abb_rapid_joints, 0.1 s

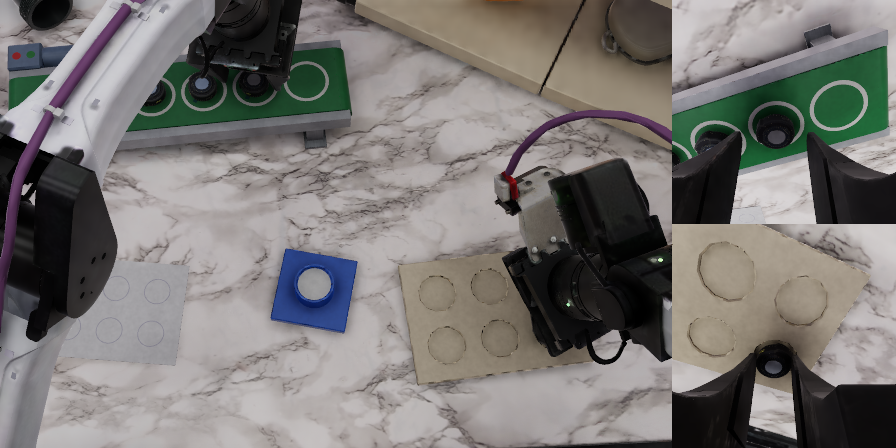R joints 22 84 43 -30 -3 -9, 240 -200 27, 27 17 -95, 52 -86 -1, 29. L joints -22 140 132 -63 -1 -13, 482 107 76, 31 -10 -95, -17 -99 5, 49. Camera 23 18 853, 35 0 -94, 3 -100 1
T_ROB_R: MoveAbsJ [22.0,84.1,42.6,-29.5,-2.8,-8.6], vmax, fine, tool0;
T_ROB_R: g_MoveTo 29.2;
T_ROB_L: MoveAbsJ [-21.9,140.3,132.3,-62.8,-1.2,-13.2], vmax, fine, tool0;
T_ROB_L: g_MoveTo 48.8;

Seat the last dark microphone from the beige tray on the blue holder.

T_ROB_R: MoveAbsJ [21.0,82.5,45.8,-34.2,-4.8,-8.4], vmax, fine, tool0;
T_ROB_R: g_MoveTo 18.0;
T_ROB_L: MoveAbsJ [-21.8,133.8,125.0,-57.8,1.2,-10.5], vmax, fine, tool0;
T_ROB_L: g_MoveTo 50.1;
